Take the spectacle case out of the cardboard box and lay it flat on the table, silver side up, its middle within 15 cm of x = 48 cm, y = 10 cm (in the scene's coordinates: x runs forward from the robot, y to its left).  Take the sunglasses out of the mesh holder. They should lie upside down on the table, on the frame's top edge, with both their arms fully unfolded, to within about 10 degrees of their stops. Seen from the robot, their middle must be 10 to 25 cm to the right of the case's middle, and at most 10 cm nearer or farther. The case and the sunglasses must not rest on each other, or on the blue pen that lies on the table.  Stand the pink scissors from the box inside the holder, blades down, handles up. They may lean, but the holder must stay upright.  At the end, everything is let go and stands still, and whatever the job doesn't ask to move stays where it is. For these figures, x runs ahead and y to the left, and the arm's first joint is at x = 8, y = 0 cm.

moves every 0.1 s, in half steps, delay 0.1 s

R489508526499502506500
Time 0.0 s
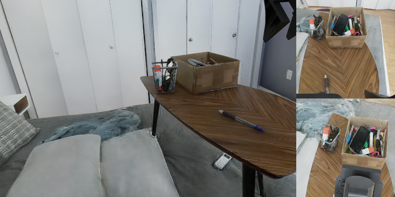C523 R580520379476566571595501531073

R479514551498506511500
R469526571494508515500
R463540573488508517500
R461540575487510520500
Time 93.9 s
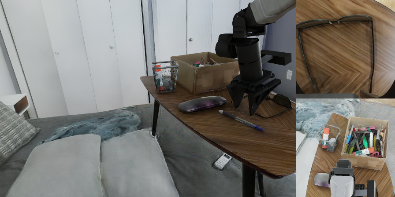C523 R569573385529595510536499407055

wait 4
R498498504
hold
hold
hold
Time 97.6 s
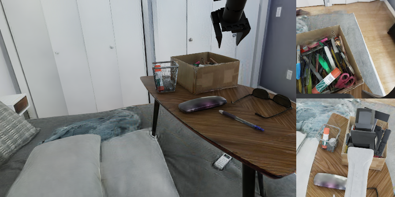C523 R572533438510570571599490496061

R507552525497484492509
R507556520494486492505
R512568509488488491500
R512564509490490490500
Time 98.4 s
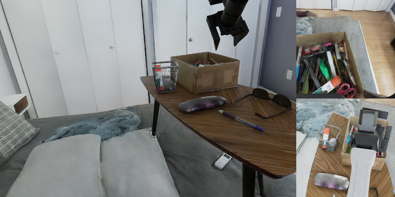C523 R572535444504566575599486507070

R513556500489498496500
R513556500489498496500
R512554499489498496500
R513552500491500494500
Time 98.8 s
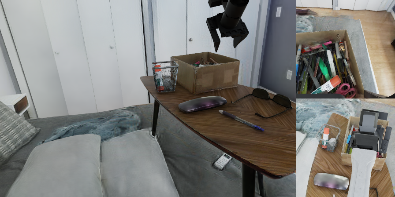C523 R572537444503567574599486508070

R512544499491500494500
R507532500493500498500
R503524500
R500516500
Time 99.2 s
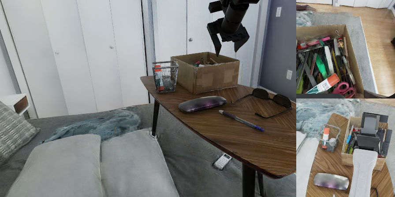C523 R574541444504569572598485509070

R500508500
hold
hold
hold
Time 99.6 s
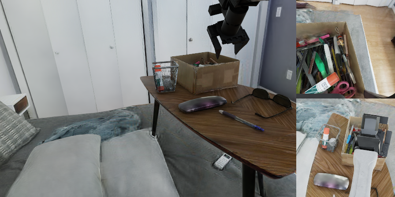C523 R574543444504570571598484509070

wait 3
R499504506500500500490
R500510513500502500490
R500514520500502500484
R501510524502502499488
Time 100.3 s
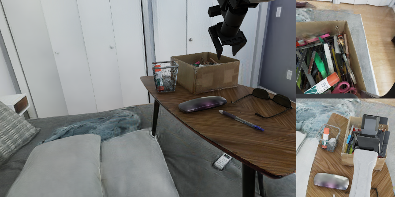C523 R574545445504571571598484510055

R501502524503502500480
R499492526504502502493
R499490526506502501479
R499494526506502501493
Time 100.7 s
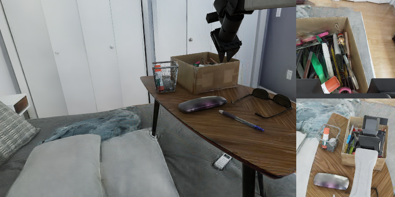C523 R574550448505572569598484509025

R502500519504502502487
R504502515
R504502515
R500500517
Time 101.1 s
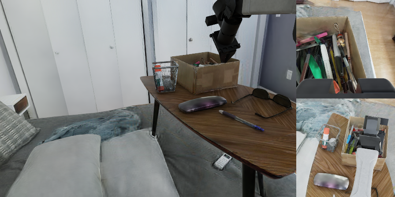C523 R574553450505572569598484509009

R498496514
R497494512
R497496510
R498500507
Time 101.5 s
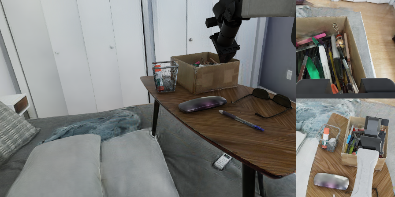C523 R574554452505571570598484508011

R500508503
R501512504
R502514503
R501512502
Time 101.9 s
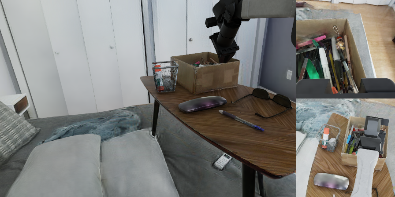C523 R574554453505570571598485508011

R502512499
R502508499
R502508499
R502506499
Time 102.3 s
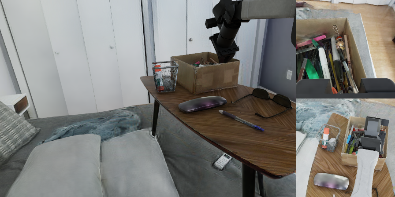C523 R574555453505570571598485508011

hold
R500502500500502500509
R498502501500502500509
R497502500500500500513
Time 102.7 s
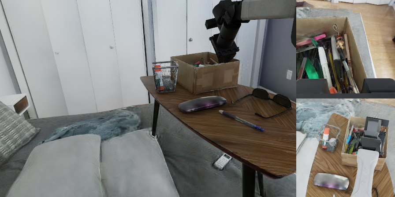C523 R574556453505570571598484508019

R496500501500500500507
R496496501500500500513
R493494500501500502508
R494490502503500500506
